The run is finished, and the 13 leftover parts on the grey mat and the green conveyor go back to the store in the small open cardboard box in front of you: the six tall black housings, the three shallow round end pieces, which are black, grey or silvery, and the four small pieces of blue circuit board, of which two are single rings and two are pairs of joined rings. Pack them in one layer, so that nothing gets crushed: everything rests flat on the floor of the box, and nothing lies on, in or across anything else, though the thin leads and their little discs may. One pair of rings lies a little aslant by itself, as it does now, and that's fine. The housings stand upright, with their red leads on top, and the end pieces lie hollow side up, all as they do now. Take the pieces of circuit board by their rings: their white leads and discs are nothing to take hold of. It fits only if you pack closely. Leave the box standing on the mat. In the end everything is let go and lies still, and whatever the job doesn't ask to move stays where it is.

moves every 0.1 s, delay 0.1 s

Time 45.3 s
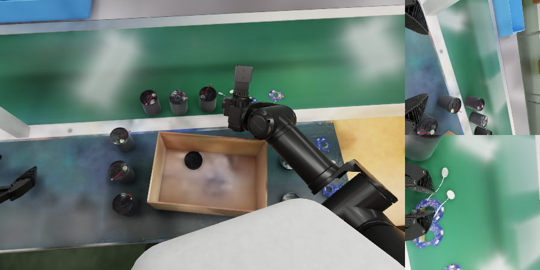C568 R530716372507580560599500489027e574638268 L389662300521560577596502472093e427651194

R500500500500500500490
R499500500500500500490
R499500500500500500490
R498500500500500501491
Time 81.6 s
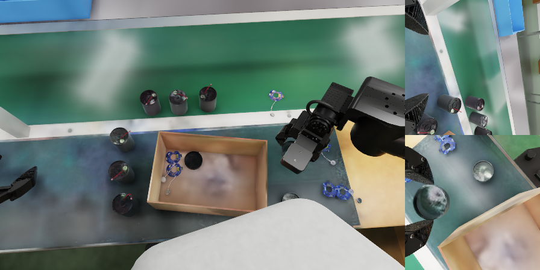C568 R563682312501600500419501558058e628597260 L389662300521560577596502472093e427651194

R491487499500502501500
R490487499
R488487497
R489487498501501500500
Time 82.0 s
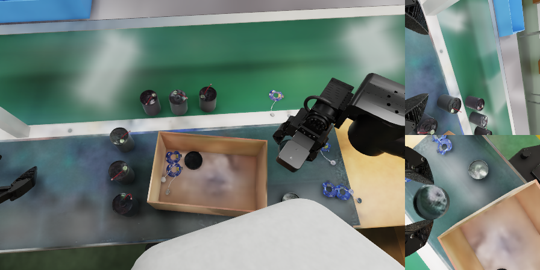C568 R560677311500600499420501560058e628597261 L389662300521560577596502472093e427651194

R489488497
R487490497500501500500
R487491497
R487490497501501501500
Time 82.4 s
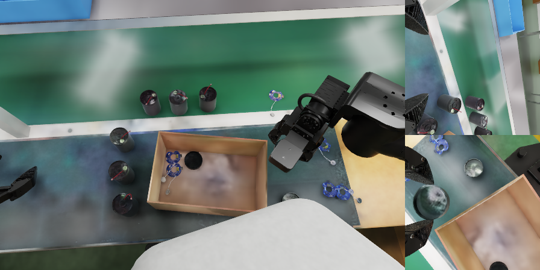C568 R555673309501600500421501562058e626597263 L389662300521560577596502472093e427651194

R487492496501502501500
R486494496
R485495496500501500500
R485494496
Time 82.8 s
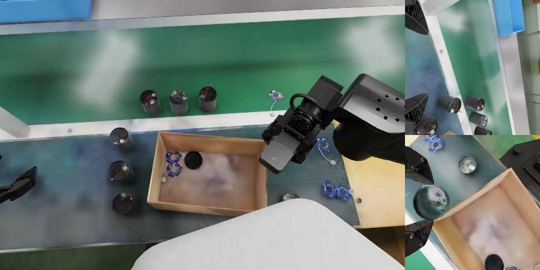C568 R550671308500600500423500564058e624597266 L389662300521560577596502472093e427651194

R485496496500501500500
R485497496
R485498495500501500500e491495511
R486499495e491493511
